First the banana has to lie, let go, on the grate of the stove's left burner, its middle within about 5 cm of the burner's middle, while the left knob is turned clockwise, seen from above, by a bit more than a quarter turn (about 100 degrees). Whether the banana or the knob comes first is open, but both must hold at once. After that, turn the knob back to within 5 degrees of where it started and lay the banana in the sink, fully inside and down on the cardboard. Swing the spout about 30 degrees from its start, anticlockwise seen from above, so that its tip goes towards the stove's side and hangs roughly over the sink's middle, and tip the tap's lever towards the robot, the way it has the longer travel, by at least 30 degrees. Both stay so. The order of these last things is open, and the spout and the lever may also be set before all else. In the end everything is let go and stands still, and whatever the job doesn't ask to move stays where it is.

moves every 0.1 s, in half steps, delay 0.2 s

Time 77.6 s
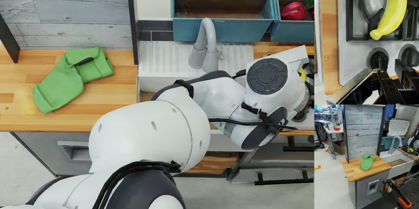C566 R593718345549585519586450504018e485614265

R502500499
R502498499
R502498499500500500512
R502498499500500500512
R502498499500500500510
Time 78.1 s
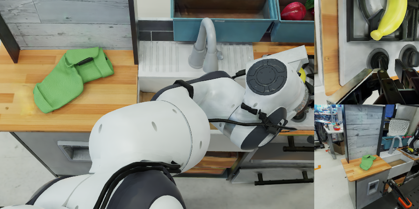C566 R593718346549585519586450504019e485614265

hold
R498496501
R496498502
R496498502
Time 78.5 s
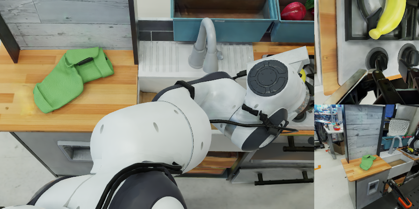C566 R593718345549585519586449503030e485614265

R496498502
R496498502
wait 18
R500502496498498501500e498502501
R501506488492494502500e496508500
R501510484487490505500e490518498
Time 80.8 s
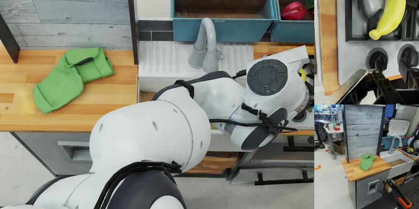C566 R593718345549585519586449504030e485613265

R496512488484484508500e487528498
R487516500484476508500e486538494
R476522515486472507500e486544491
R474526523491476505500e492544489
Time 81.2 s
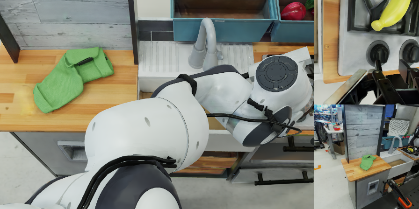C566 R593718342544588515588454512030e483613265

R480528522496482502500e500540487
R489528517499488498500
R497526511501492497500
R498522510
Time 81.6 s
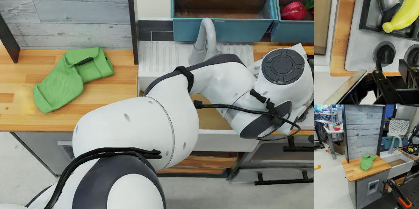C566 R590718343539591514588458522030e481615266

R499518512
R500516513
R499516512
R499512512
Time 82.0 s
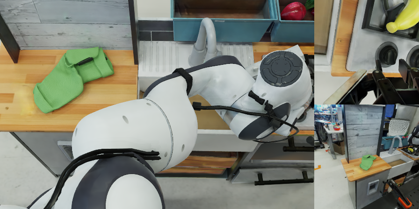C566 R590719343540591514588458524030e481616266

R502506508
R504504503
R504506495
R502508492
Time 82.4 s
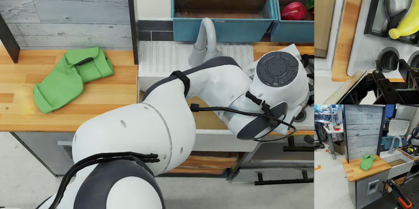C566 R589720345540590516587457525030e481618265

R500510491
R497510495
R497508495
R498506496
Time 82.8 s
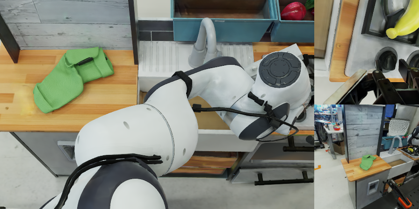C566 R590720345540590516587457525030e482619264

R498504496
hold
hold
hold
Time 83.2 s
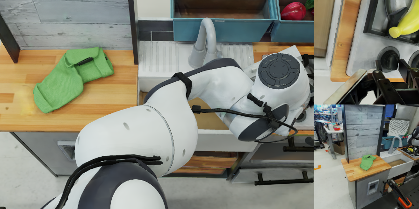C566 R590721345540590516587457525030e482619264

R500498500498500501500e498496501
R499498498495492498500e498496501
R499498498491480496500e496496502
R499498498485464492500e495496503
R500496496479452491500e491496505
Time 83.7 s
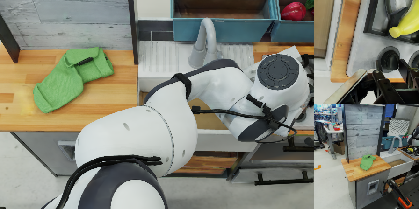C566 R590721345540590516586457526030e482619264

R499496494477444490500e489494506
R499496494474442489500e488494507
R496496493473440487500e484494508
R496496493475442486500e482494509
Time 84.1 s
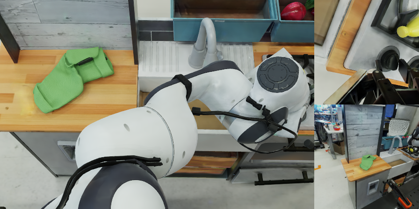C566 R590721344541590517577456547030e482619264

R496496493477448487500e481494510
R494496492479456491500e482494509
R494496492485468492500e484494508
R494496492488478495500e484494508
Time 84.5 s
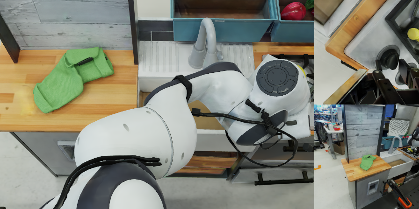C566 R591721344542589518558459570030e481619264

R492498493492486498500
R493498495495492498500
R493498495496494500500
R493498495496494500500
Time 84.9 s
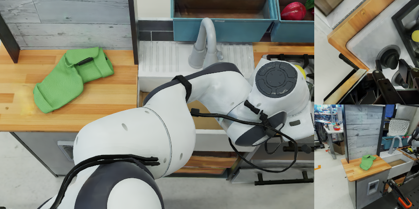C566 R591721344543589518550460577030e481619264

R493498495
R494498494
R494498494
R497498495
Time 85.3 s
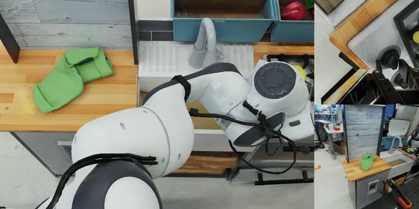C566 R591721344543588518548461579031e480619265

R497498495
R497498495
R497498495
R497498495
R497498495
R497498495
R497498495
R497498495
R497498495496500502500e499494503
R499498494494492501500e499494503
R499496494490482498500e499494503
R502496495484470495500e499494503
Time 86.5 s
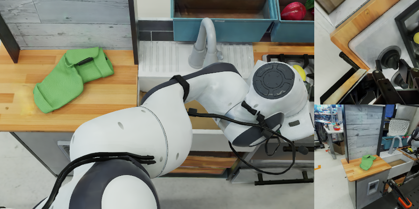C566 R590721344543588518546461580031e480619265

R503496494480460492500e499494503
R503494494477452492500e499496503
R506494494477448490500e499496503
R506494494476448488500e499496503
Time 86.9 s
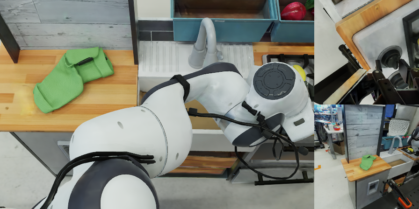C566 R591721343543588518531466589031e479619265

R507494496476450488500e501496502
R507494496478454489500e501498502
R507494496481462490500e500498500
R507494496487474493500e503498501
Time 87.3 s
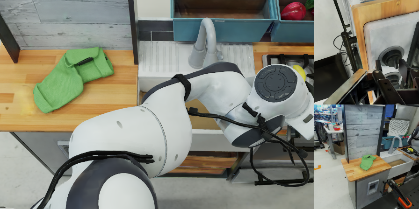C566 R591720343543588519504477597030e479619265

R508494498493484495500e503498501
R508494498496492497500
R508494498
R506494499
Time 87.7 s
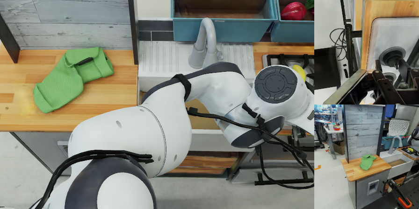C566 R591720343544588519490484598030e479619265

R506494499
R506494499
R506494499
R506496499
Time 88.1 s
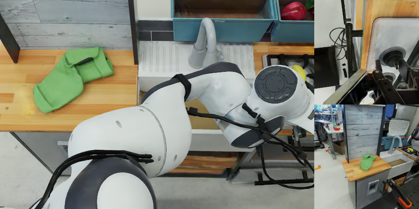C566 R591720343544588519489484598030e479619265

R506496499
R506494499
R506496499
R506496499
R506496499
R506496499
R506496499502502499516
R506496499502502499516
R505496502502500499513
R498494510
R496494514
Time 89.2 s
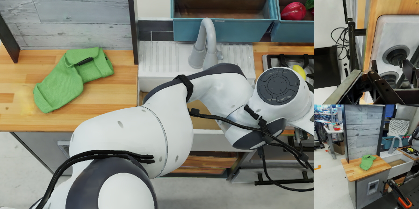C566 R592720341544588518490484598045e479619265

R494496514
R491498514
R493500513
R492500511
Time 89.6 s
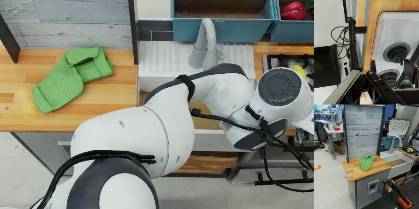C566 R593720341544588519490484598046e479619265

R495500507
R496502505
R496484502
R497468499
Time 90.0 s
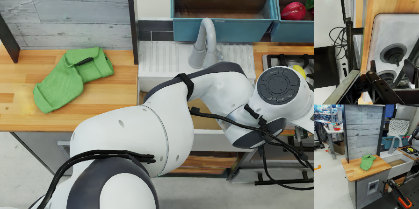C566 R592720342544588520489483598046e479618266

R495454496
R493444490e480432526
R492458489e483440523
R490474485
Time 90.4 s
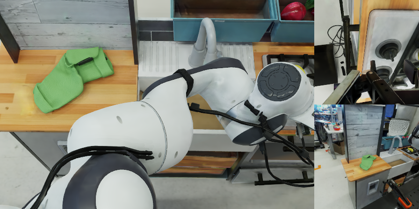C566 R592716344545587521488483598046e478616266

R492488484
R496498480
R499502480
R500502482
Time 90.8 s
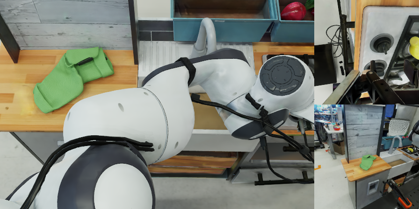C566 R591711345543587522488482598046e477610268

R500498487
R501496493
R501494497
R500496500
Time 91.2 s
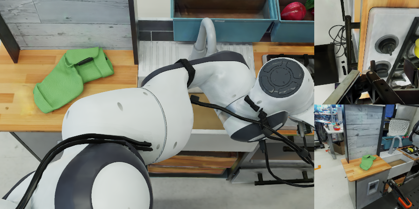C566 R591712342544588520488483598046e477610269

hold
hold
hold
hold
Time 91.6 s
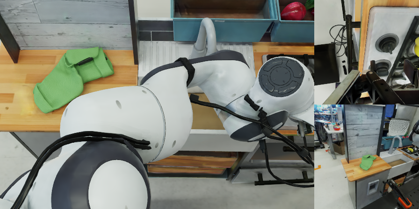C566 R591711342544588520489484598046e476609269

R500502504499498498500e500504500
R496500514497488495500e496510500
R490500528496476488500e488520499
R484498542497462481500e481530499
R479500554496454475500e476540497
R477502555496448471500e475550495
R477506555494446467500e475558491
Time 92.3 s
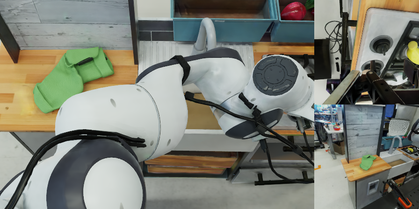C566 R588710346545586523476486596046e474610270

R480508551492450468500e478560489
R483510545493458470500e485558488
R489510535496468475500e493550488
R497512524498478483500e501542488
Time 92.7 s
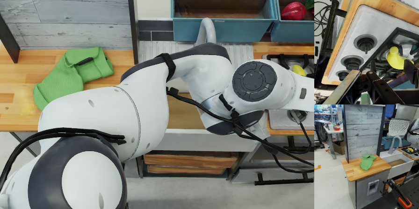C566 R584709352549581532452495588046e470613270

R502510517499488489500
R506508515501492493500
R506508515503494494500
R503508514504494495500
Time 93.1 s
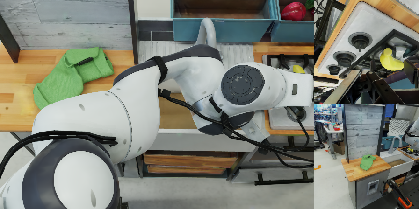C566 R582709354552579534445500583046e468616270

R502510512503496496500
R502508508
R503506505
R504506500
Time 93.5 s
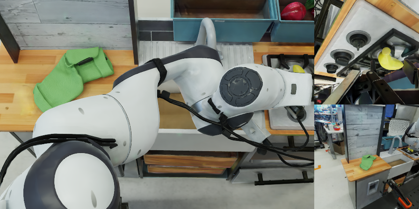C566 R583710356553577536442501582046e468617269

R503510494
R503512489
R501514488
R498514488
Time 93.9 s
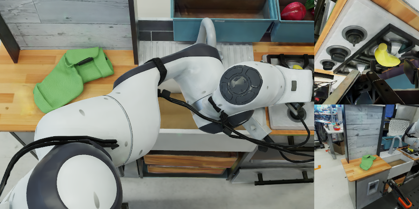C566 R583709358553576537442501581046e469618269

R497514490
R496512493
R496508493
R497506495
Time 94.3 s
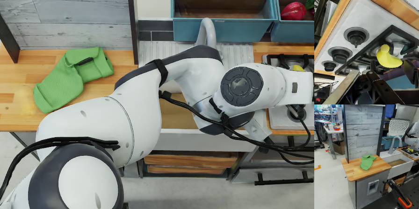C566 R583709357553577537442500582046e469618268

R497504495
R496502497
hold
R498496501
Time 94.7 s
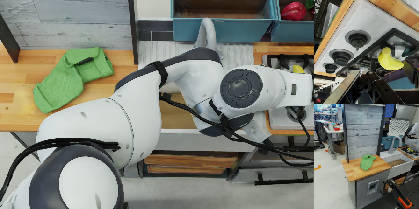C566 R583711356553577536443501582046e469619268

R499492503
R500490504
R500488504
R500488504
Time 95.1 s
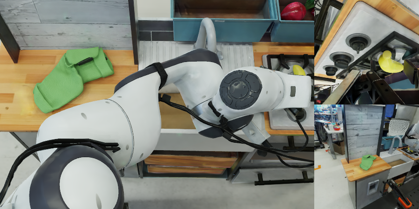C566 R583712355552577536443501582046e469619268

R505496509502500499488
R508502511502500499488
R513510516502500499490
R518512522
R521508527507500501500
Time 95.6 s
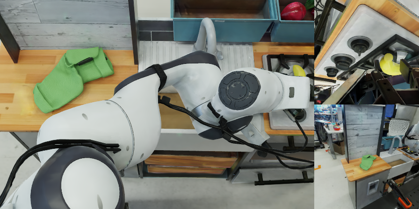C566 R583714354553578535443503582034e470620268

R523500531508500502500
R521494532510500502500
R520492533510500502500
R517492532510500502500
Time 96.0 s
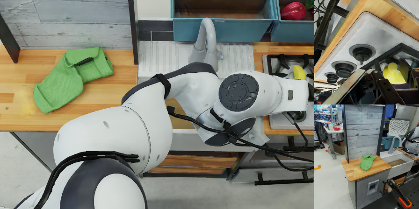C566 R584718354553578533443504582033e475621266

R517492532510500502500
R513486529510500502500
R514480527510500502500
R511476526508500502500
